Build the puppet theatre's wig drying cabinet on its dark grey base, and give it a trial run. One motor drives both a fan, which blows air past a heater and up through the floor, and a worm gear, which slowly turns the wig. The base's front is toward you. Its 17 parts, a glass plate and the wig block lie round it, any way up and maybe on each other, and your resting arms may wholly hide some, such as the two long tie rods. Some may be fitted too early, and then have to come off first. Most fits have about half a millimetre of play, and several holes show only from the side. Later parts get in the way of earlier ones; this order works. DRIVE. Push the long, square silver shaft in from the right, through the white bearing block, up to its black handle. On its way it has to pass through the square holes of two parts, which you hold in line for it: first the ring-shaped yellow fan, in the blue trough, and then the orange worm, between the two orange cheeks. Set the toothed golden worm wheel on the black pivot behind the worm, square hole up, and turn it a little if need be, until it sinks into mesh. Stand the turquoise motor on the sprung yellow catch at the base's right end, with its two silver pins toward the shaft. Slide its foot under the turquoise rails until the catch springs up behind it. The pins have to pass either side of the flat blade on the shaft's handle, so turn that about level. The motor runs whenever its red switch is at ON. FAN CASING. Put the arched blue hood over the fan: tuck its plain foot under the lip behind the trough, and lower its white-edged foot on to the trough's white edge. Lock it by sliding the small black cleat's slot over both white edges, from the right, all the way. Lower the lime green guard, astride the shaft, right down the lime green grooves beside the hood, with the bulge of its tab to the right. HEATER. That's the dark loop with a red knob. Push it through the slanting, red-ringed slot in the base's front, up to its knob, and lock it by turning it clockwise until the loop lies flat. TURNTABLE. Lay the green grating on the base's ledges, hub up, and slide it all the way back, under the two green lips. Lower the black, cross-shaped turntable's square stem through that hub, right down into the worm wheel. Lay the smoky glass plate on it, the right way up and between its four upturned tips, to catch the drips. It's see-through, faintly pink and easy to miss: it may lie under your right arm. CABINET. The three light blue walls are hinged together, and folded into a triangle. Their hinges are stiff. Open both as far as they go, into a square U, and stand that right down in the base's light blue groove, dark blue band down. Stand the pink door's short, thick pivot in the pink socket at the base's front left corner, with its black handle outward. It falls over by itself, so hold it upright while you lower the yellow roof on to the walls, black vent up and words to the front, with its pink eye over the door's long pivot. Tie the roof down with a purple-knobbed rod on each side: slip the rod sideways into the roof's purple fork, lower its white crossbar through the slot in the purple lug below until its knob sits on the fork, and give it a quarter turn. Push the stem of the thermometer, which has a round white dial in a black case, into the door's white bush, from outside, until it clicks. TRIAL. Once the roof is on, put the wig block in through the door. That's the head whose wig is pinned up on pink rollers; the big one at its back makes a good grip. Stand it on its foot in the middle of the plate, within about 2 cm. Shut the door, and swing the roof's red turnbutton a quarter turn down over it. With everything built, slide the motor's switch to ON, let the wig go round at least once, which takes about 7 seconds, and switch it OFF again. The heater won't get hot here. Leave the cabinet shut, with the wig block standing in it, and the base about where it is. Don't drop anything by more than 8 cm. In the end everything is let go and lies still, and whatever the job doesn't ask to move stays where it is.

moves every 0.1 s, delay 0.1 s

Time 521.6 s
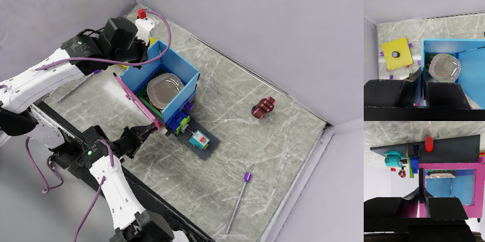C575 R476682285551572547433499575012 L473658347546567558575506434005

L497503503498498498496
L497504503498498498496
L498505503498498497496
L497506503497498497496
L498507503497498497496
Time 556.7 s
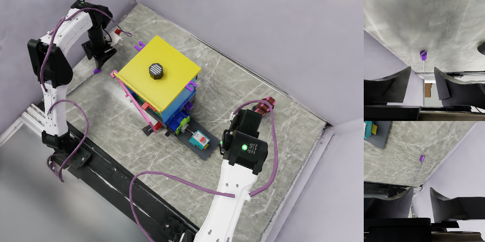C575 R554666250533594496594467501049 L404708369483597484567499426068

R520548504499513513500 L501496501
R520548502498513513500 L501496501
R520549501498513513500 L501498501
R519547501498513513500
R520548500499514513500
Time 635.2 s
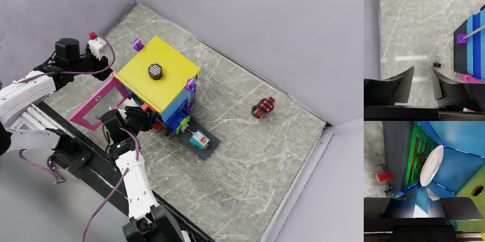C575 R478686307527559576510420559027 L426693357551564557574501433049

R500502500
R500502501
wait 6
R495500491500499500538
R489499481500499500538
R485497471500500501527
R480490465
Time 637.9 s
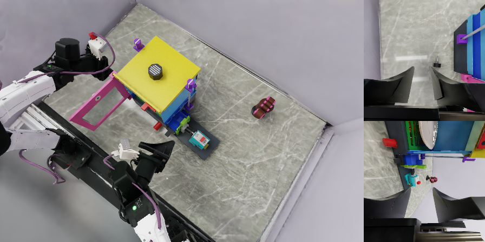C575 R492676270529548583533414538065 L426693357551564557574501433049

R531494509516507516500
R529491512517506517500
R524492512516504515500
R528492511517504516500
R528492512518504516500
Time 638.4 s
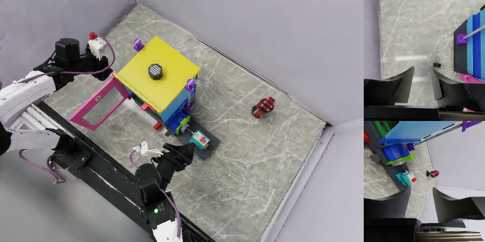C575 R508675270536539585550415518065 L426693357551564557574501433049

R523492511517502515500
R527490512518504515500
R528489513519503516500
R523489512518502514500
R528489512519503515500
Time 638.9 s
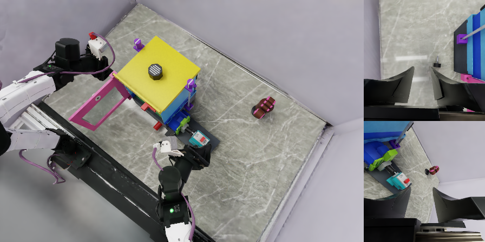C575 R523676271541530586564423497065 L426693357551564557574501433049

R529488513520503515500
R524488513519502513500
R528491514519503513500
R528495516519502514500
R523496516517501512500
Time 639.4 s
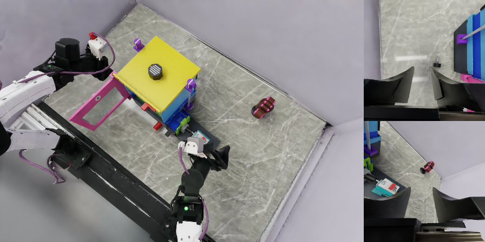C575 R537674272547521585572435476065 L426693357551564557574501433049

R528498517518503513500
R527498521520503513500
R524499521518502512500
R527501524519503512500
R527498528521503511500
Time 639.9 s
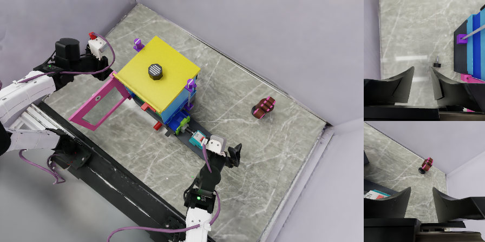C575 R550680275553518582578451461065 L426693357551564557574501433049

R523494529521502509500
R525493532521503509500
R526488535524504508500
R523484533522503506500
R525491532521503506500
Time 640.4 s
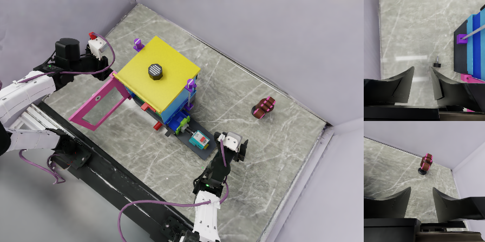C575 R560688282558516580579468448065 L426693357551564557574501433049

R526493530520504507500
R524491529519504505500
R523493527518504505500
R520492523517503504500
R521491522516504504500
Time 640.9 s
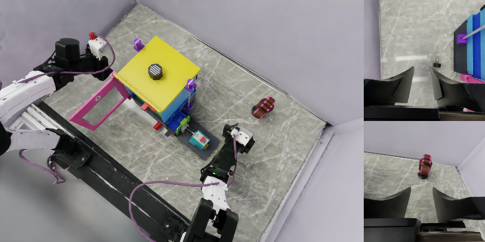C575 R568693290562511577578483440065 L426693357551564557574501433049

R520492519514504503500
R516490515512503502500
R513490513511502501500
R512491512510502501500
R513491512509502501500
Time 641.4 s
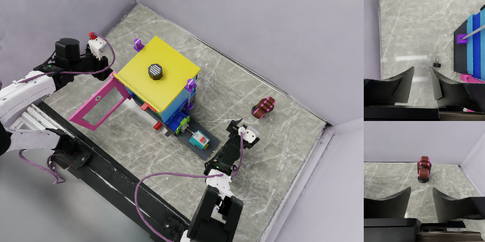C575 R572695294565508575576493435065 L426693357551564557574501433049

R513492512508502500500
R513492511508501500500
R512493511508501500500
R510493509507501500500
R507491508506500499500
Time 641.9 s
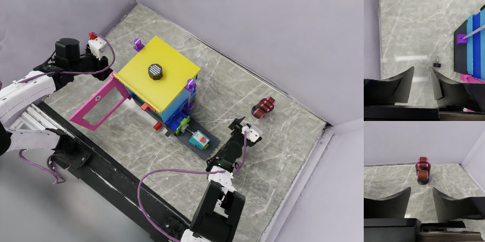C575 R575697296567508574574498433065 L426693357551564557574501433049

R506489507506500498500
R506488507506500498500
R506488506505500498500
R506489507505500497500
R505490505504499498500
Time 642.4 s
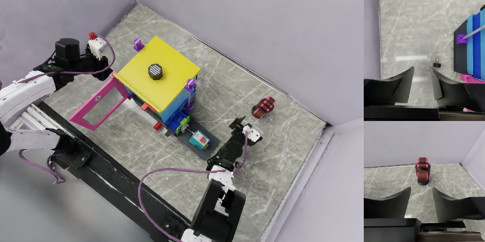C575 R576696297567506574574500432065 L426693357551564557574501433049

R503494503503499498500
R500498501
R498499502
R497501502
R498501502
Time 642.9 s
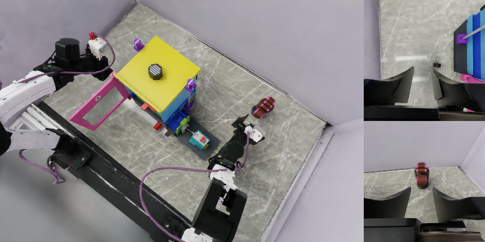C575 R578694298568502573573501432065 L426693357551564557574501433049

R498501501
R499501501
hold
hold
hold
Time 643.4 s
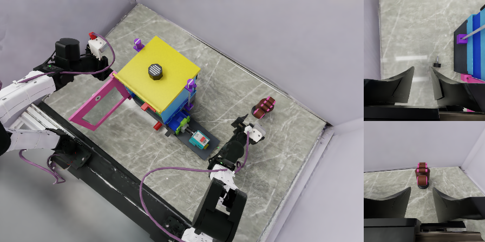C575 R577694298567502574574501432065 L426693357551564557574501433049

R506506507500501500493
R512510513500502500493
R512510513500502500495
R511510511
R510507508
R511506508
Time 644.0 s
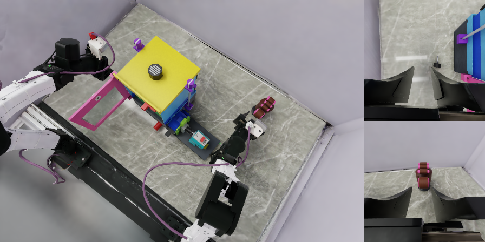C575 R580697302568502574574501432059 L426693357551564557574501433049

R510507505
R508508504
R507508503
R507508505
R507508505
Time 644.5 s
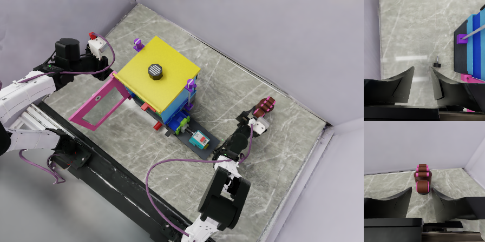C575 R583698306568500573573502432059 L426693357551564557574501433049

R507509504
R505508502
R504508500497501501500
R502507499497501501500
R502506499497500501500
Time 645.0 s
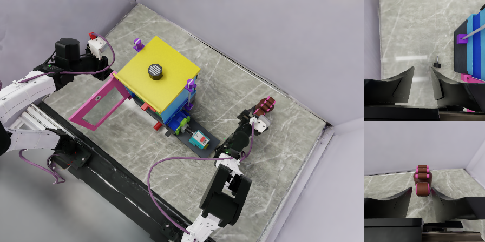C575 R585699307568500573573502432059 L426693357551564557574501433049

R501506499497500501500
R501507498497500501500
R502506498
R501504499
R501503499
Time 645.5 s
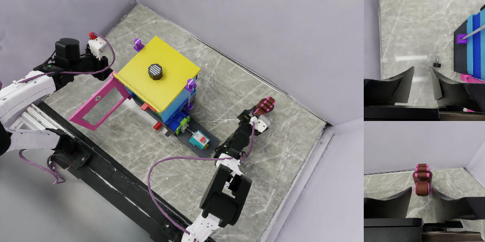C575 R585700307568501573573501431059 L426693357551564557574501433049

hold
hold
R500500500500500500462
R500500500500500500462
R500499500500500500473
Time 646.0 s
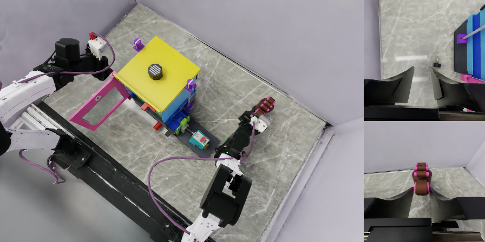C575 R585701307569502573573501431041 L426693357551564557574501433049

R500499500500500500487
R500499500500500500487
R500499500500500500487
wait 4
R500488500
R499476500
R493462495
R488448489
R476438479503500499490
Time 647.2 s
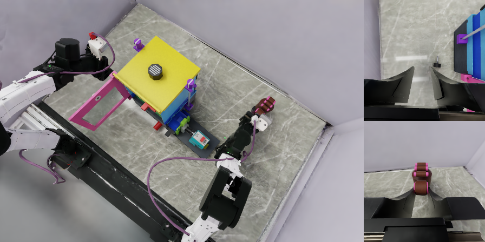C575 R585699307568506573573500431034 L426693357551564557574501433049

R468432471505500498490
R460435467506500498490
R455441467505500498490
R456451469504500499490
R460460469504501499490
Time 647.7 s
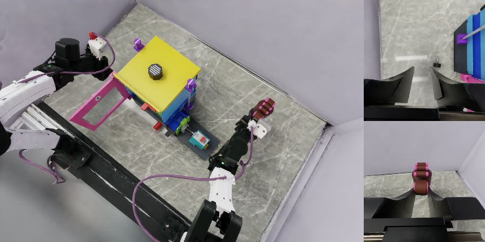C575 R574679297567505574574500433034 L426693357551564557574501433049

R466468471503501500490
R466476471
R464479471
R463480471503501500490
R462482470503500500490
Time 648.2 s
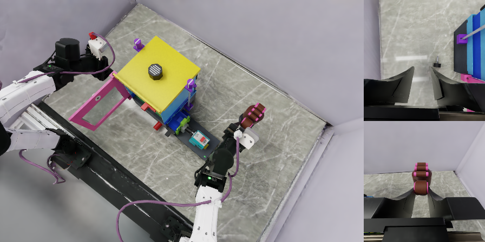C575 R559669288566504575575499434034 L426693357551564557574501433049

R462484469504500500490
R463486469503500500490
R462489470503500501490
R462491471503500501490
R463493471502500501490
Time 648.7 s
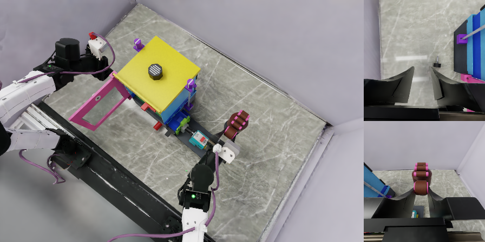C575 R545663280562503578578499438034 L426693357551564557574501433049

R463497472502499501490
R463498472502499502490
R464500473501499502490
R463502475501498502490
R463504476501497502490
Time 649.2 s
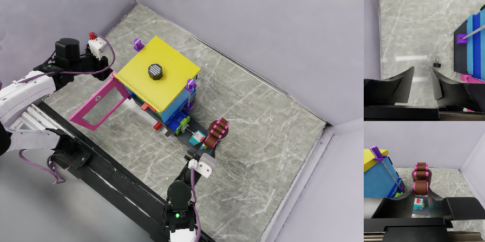C575 R526659271555501583583500445034 L426693357551564557574501433049

R465506477501497502490
R465507478500497502490
R464506479501496502490
R466507480501496502490
R465508482501496502490
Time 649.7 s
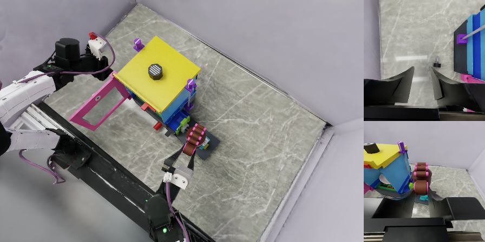C575 R509659265545501589589499455034 L426693357551564557574501433049

R465508485501496502490
R468508488501497502490
R466508493501497502490
R465507497502497503490
R471503498503497504490
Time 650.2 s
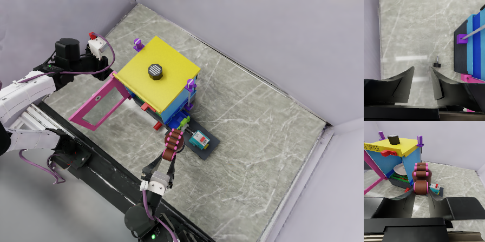C575 R494661262536503593593497464034 L426693357551564557574501433049

R468498502504497505490
R466493506506497507490
R471491506506498507490
R470490510506499508490
R471488513506500508490
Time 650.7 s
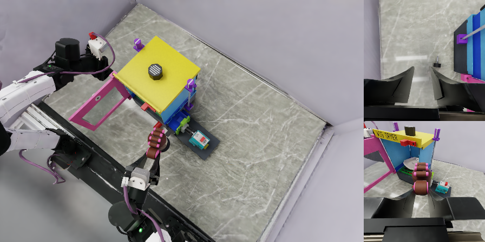C575 R480667264528505596596493472034 L426693357551564557574501433049

R468487519506502508490
R469490521506502507490
R480490514506503507490
R485489512506504507490
R487487510506505507490
